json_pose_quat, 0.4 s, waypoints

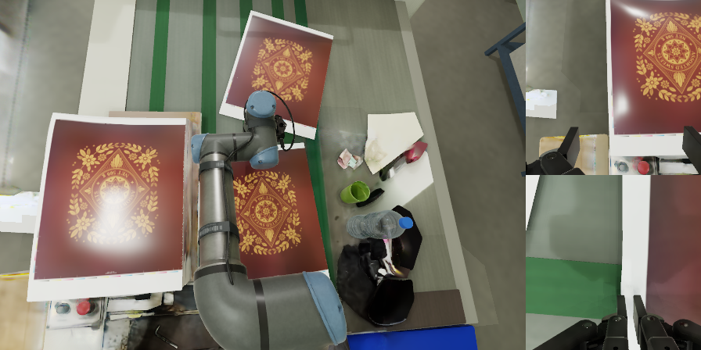R 797 -297 23, 0 0 -100, -100 -10 0, 8. L 373 266 440, 51 1 -86, -1 -100 -2, 88. Camera 451 -201 923, 25 -15 -96, -5 -99 14
{"right": {"position": [0.797, -0.297, 0.023], "rotation": [0.001, -0.741, 0.672, -0.002], "gripper": 0.008}, "left": {"position": [0.373, 0.266, 0.440], "rotation": [0.009, -0.964, 0.006, -0.265], "gripper": 0.088}}

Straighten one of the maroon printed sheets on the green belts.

{"right": {"position": [0.781, -0.327, 0.022], "rotation": [0.000, -0.710, 0.704, -0.001], "gripper": 0.000}}
